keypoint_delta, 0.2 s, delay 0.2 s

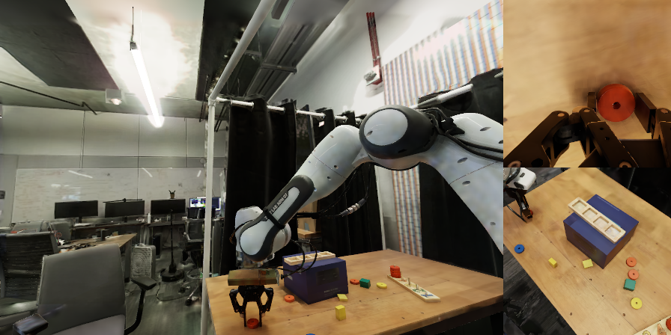R -13 383 681, 1 100 0, -100 1 4, 39. Camera 395, 1 -14 99, 100 4 0

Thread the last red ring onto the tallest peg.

R507480495462500501539500498
